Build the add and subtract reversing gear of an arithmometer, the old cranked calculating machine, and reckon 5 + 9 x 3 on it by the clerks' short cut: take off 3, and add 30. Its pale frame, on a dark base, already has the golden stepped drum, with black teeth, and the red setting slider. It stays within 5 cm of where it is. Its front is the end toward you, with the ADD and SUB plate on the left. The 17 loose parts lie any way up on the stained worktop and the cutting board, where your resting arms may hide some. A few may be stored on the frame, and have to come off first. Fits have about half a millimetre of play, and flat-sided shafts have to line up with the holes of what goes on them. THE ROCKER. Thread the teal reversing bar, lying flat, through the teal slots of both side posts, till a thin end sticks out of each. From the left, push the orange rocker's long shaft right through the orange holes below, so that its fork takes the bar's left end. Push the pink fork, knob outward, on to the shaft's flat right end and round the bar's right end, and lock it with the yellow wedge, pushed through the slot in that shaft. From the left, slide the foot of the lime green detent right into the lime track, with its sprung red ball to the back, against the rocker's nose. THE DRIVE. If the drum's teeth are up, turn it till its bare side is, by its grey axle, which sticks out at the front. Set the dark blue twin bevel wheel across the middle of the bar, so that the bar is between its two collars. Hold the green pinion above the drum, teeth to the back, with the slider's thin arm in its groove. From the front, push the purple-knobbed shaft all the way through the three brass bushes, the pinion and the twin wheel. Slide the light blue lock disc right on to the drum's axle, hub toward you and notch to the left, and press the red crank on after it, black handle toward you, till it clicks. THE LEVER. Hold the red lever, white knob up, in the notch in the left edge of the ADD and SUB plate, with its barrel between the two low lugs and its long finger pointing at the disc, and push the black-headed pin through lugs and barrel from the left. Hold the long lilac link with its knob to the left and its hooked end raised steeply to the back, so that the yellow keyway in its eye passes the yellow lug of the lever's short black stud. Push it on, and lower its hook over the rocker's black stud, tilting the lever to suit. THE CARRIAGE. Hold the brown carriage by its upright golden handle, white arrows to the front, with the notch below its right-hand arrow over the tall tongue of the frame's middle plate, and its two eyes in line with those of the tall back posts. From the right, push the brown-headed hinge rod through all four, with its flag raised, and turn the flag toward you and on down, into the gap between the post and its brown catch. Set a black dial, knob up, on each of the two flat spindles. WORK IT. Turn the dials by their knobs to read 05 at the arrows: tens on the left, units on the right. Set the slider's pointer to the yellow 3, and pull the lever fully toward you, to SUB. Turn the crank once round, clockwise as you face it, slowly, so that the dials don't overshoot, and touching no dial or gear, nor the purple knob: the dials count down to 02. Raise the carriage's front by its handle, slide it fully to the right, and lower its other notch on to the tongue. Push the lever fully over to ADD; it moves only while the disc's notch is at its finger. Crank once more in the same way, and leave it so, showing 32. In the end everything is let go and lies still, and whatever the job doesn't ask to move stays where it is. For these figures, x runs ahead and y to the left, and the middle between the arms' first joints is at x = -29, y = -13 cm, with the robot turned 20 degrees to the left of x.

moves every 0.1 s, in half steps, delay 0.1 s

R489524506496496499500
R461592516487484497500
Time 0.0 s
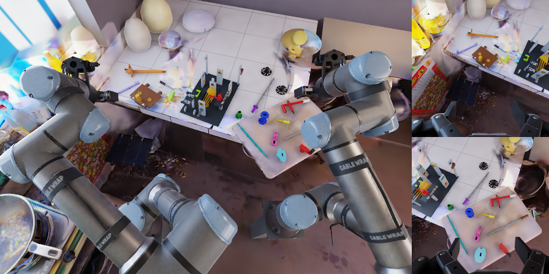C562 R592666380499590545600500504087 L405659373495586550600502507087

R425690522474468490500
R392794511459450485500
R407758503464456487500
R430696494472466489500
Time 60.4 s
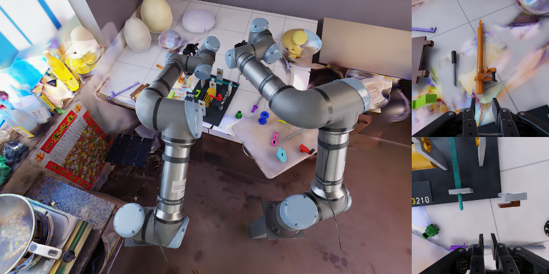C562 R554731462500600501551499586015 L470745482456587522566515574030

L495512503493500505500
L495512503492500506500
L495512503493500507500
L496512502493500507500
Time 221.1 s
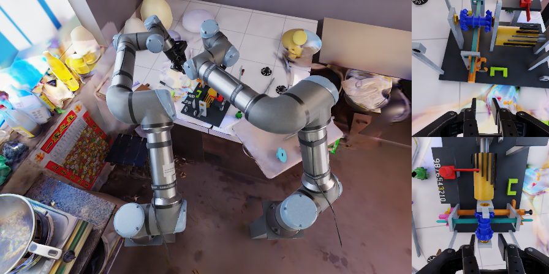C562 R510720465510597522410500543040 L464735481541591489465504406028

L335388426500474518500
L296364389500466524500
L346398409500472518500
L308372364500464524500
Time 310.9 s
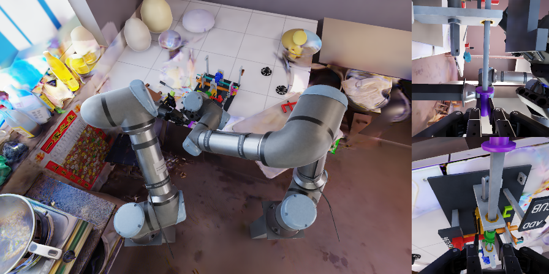C562 R496732427515578561413481545029 L476739396589498454498400501014

R533494475 L503500503
R537496474500504500500 L504500504
R540496474 L503500505
R541498472500504500500 L503500505
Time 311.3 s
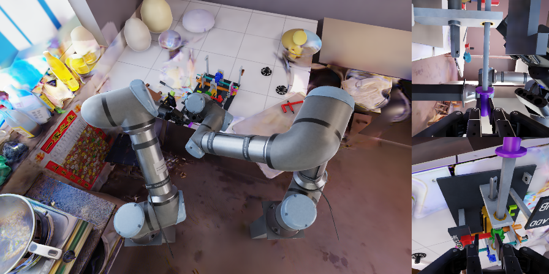C562 R499731425516578561413481547029 L477739397589498454498400501014

R541498472500506500500 L502500504
R542498471 L502500504
R542498471 L502500504
R544498472501504501500 L502500504
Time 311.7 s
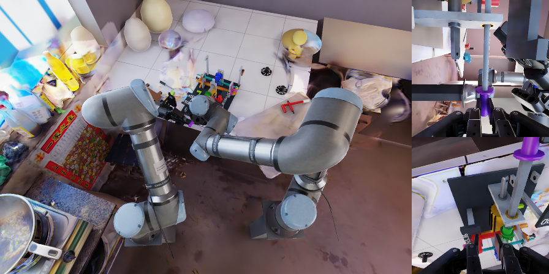C562 R505731421517578560414482548029 L477739397588498453498400501014

R544498472501504501500 L503500505
R544498472 L503500505
R541496472501506501500 L503500505
R541496472 L502498504
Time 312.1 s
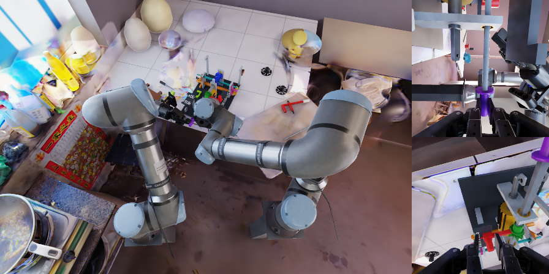C562 R510731418518578560415481550029 L477739398588498453498400501014

R540496474 L502498504
R531498480
R527498481500504500500 L503500503
R526498483
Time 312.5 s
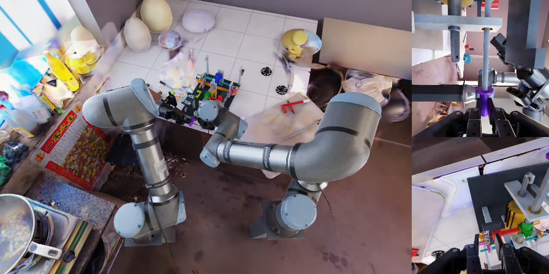C562 R514731415519578560416481551029 L477739398589498454498400501014

R526498483 L503500503
R526498483
R526498483 L501500501
R525498484500502500500 L501500501
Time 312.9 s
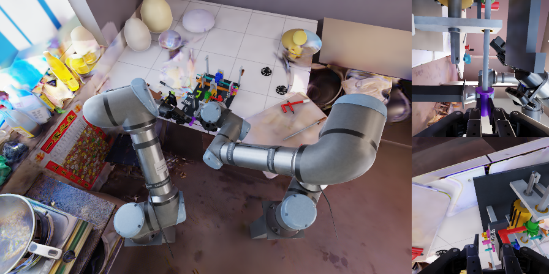C562 R517731413520578560417481552029 L478739399589498454498400501014

R522498485
R519498488 L501500501
R516498488500504500500
R515498489 L501500501
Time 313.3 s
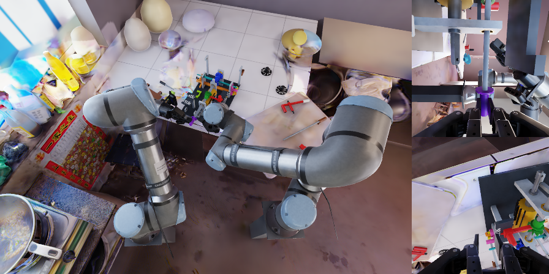C562 R520731411520578559417481553029 L478739399589498454498400501014

R514500491
R512500492
R508498494 L502500504
R505498497 L502500507
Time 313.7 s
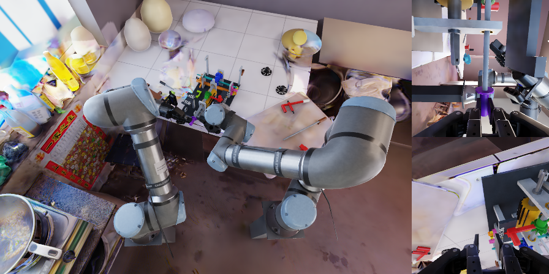C562 R522731410521578559418481554029 L478739399588498453498400501014

R504498498 L503500508
L503500508
L503500508
L503500508
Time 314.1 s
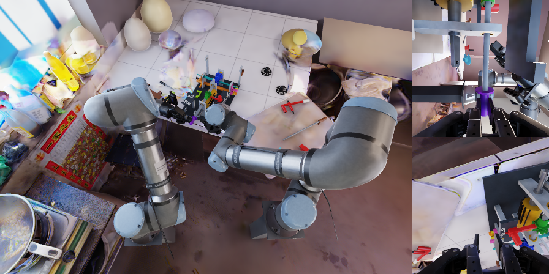C562 R522731410521578559418481554029 L478739400588498453498400501014

L503500508
L503500508
L502500507
L502500507
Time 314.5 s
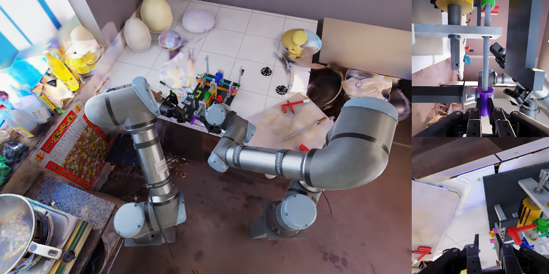C562 R522731409521578559418481554029 L479739401588498453498400501014

L502500507
L502500507
L503500508
L502500507
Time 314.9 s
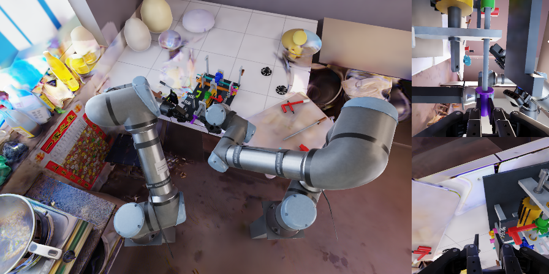C562 R522731410521578559418481554029 L479739402588498453498400501014

L503500505
hold
hold
hold
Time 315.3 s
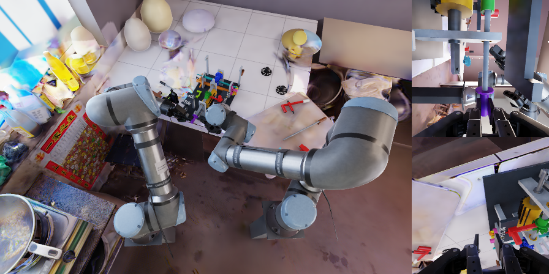C562 R522731410521578559418481554029 L479739402588498453498400501014

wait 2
L500500503503500508490
L500500506507500517490
L503498508511500526490
L503498511515500532490
L503498511516500533490
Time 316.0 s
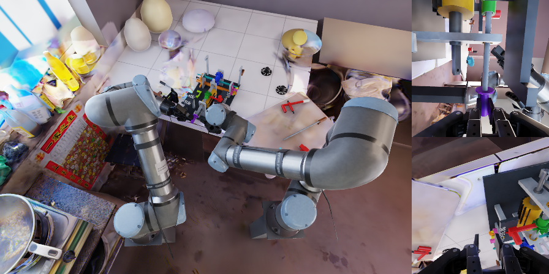C562 R522731410521578559418481554029 L480739403588503453503400499014

L505498512518500534490
L503496511518500534490
L505496512518500537490
L505496512518500537490
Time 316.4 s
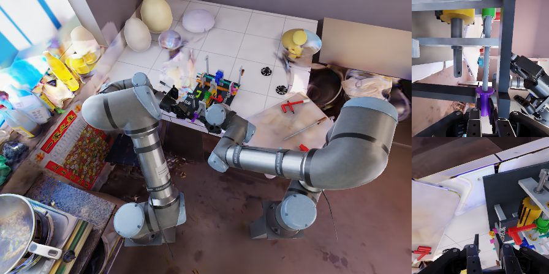C562 R522731410521578559418481554029 L480739404587519454517402492014

L503496511518500537490
L503496511518500537490
L505498512518500537490
L505498512518500537490
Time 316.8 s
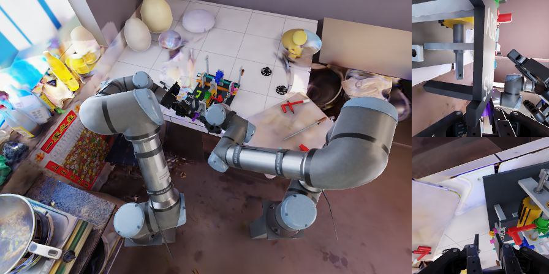C562 R522731410521578559418481554029 L481739405582535455532406486014

L505498515519500536490
L503498511516500536490
L505498512519498536490
L505498515519498536490
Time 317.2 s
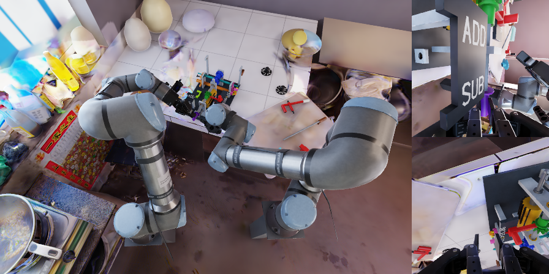C562 R522731410521578559418481554029 L481739407576550458546414479014

L506498514519498536490
L505496512518500537490
L506496514519500536490
L505498512518500537490
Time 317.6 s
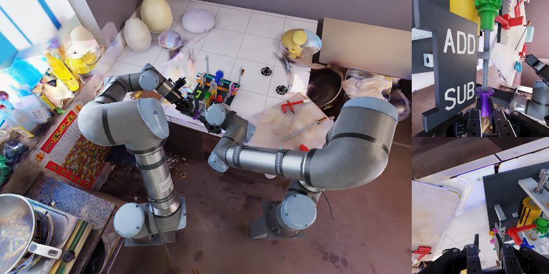C562 R522731410521578559418481554029 L482739408567564463558423473014

L503498511518500534490
L503498508513500528490
L503498508513500525490
L502498507513500525490
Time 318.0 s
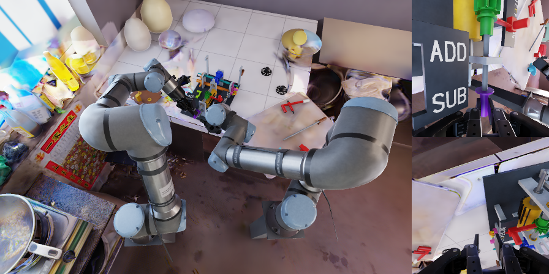C562 R522731410521578559418481554029 L483739410557575467568434468014

L502498507511500523490
L503498505511500523490
L503498505511500523490
L503498505510500522490
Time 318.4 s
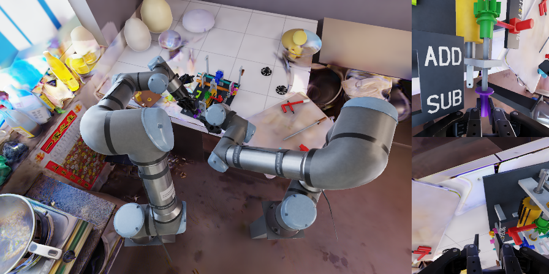C562 R522731410521578559418481554029 L483739411551581470573441466014

L502498504508500518490
L502498504508498518490
L500498506510500519490
L502498507511500521490
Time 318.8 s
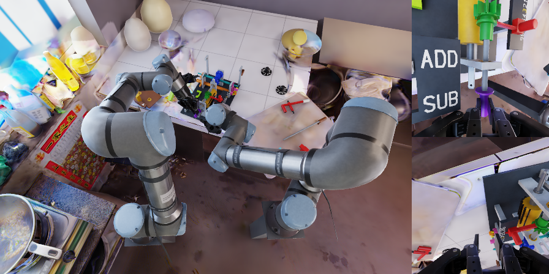C562 R522731410521578559418481554029 L484738411543586474578450463014

L500498506508500518490
L500498506510500519490
L500498506510500519490
L500498506511500521490
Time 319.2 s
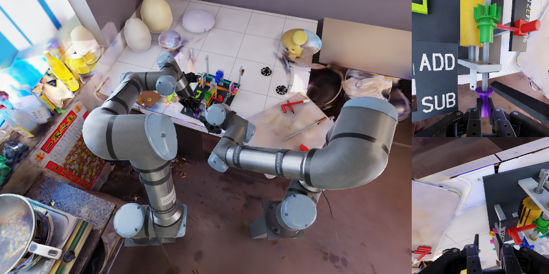C562 R522731410521578559418481554029 L484738412536590477582458462014

L502498504509500516490
L500498503506498511490
L500498503505498507490
hold
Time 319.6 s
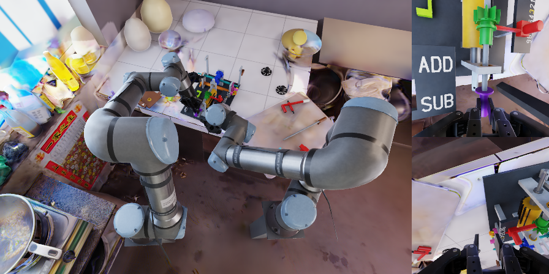C562 R522731410521578559418481554029 L485738413530593480585465460014

hold
hold
hold
hold
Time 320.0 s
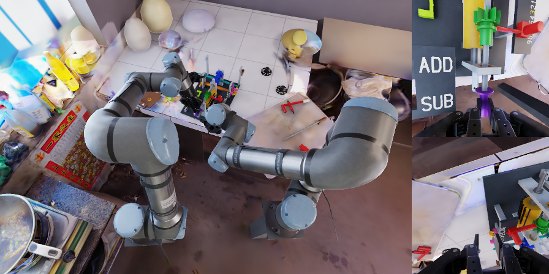C562 R522731410521578559418481554029 L485738413529594481585466460014

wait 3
L502500504
L505500510
L506500514
L508500518
L510500519
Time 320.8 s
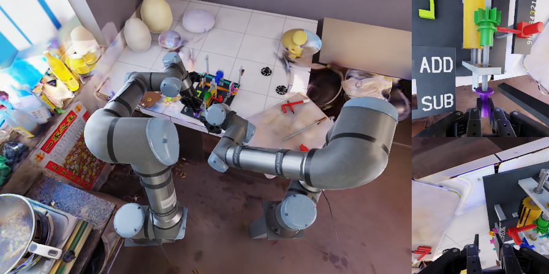C562 R522731410521578559418481554029 L485738413529594481585466461014

L508500518
L508500518
L508500518
L508500518
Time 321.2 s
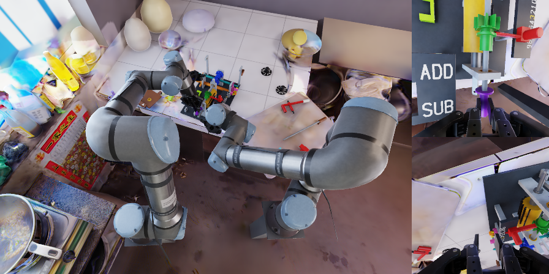C562 R522731410521578559418481554029 L486738415528594481585466461014

L506502514
L506502514
L506500511
L506500511
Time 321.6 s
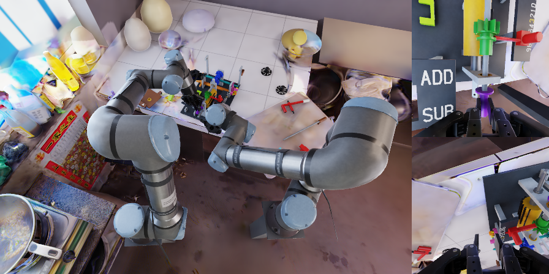C562 R522731410521578559418481554029 L486738416529594481585466461014

L506500511
L505500510
L505500510
L505500510
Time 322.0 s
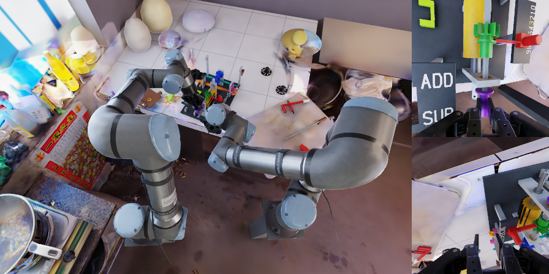C562 R522731410521578559418481554029 L487738417528594481585466460014

L505500510
L506500511
L505500510
L505500510
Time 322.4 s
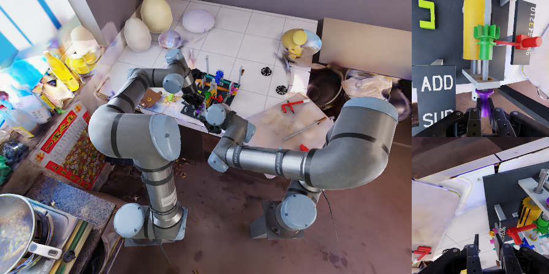C562 R522731410521578559418481554029 L487738418528594481585466460014

L505502510
L506502511
L505500512
L505500510
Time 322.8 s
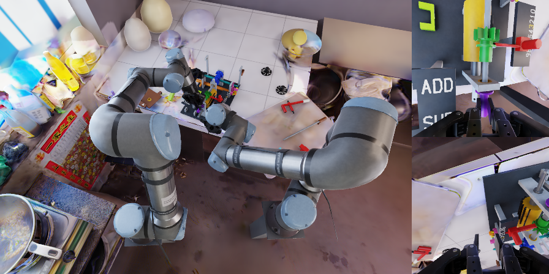C562 R522731410521578559418481554029 L487738419528594481585466460014

L503500508
L503500505
L503502505
L503502505
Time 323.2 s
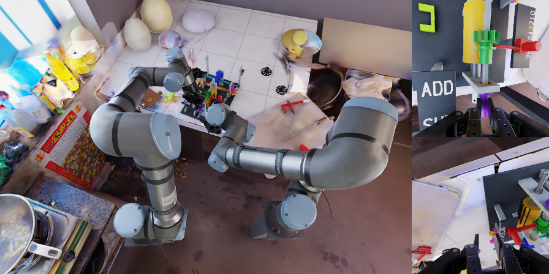C562 R522731410521578559418481554029 L488738419529594481585466461014

L502502504
L502500504
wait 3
L501500501500500497514
L501500501500500497509
L499490504500500497509
L495478506500500497509
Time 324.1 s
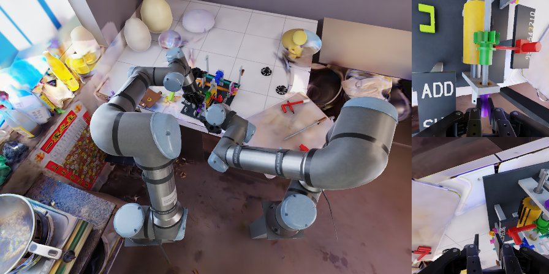C562 R522731410521578559418481554029 L488738420529594481585466461018

L489468506
L486460506
L488464505
L489462503
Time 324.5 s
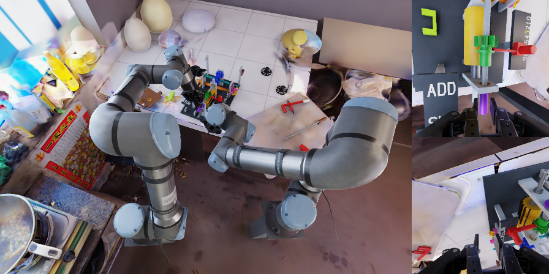C562 R522731410521578559418481554029 L487735421530594481585465461023

L489460503
L489456503
L488454505
L490450502
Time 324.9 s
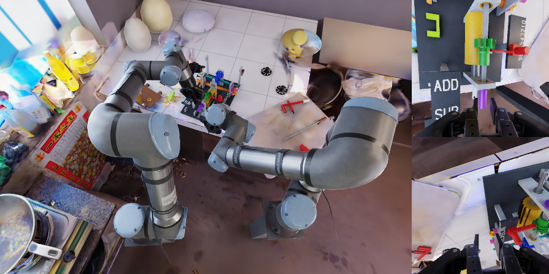C562 R522731410521578559418481554029 L486731421530594481585465461023

L492450501
L494448500
L496448499
L497450497
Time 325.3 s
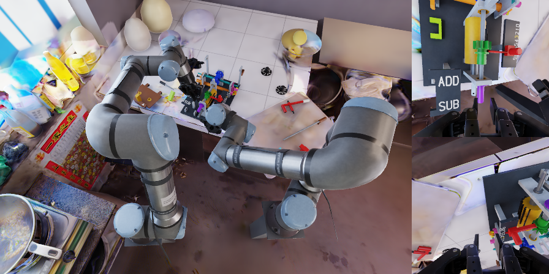C562 R522731410521578559418481554029 L485725422530593481585465461023

L497450497
L497450497
L497450497
L500448497
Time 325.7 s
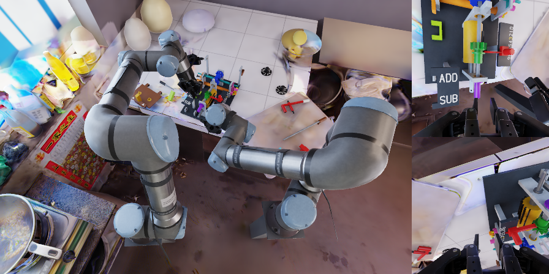C562 R522731410521578559418481554029 L485719422530593481585465461023

L500454497
L500466497
L500478497
L498486496
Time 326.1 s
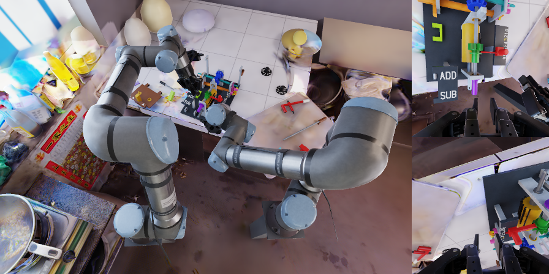C562 R522731410521578559418481554029 L485714422530594481585465461023

L498492496
L498496496
hold
hold
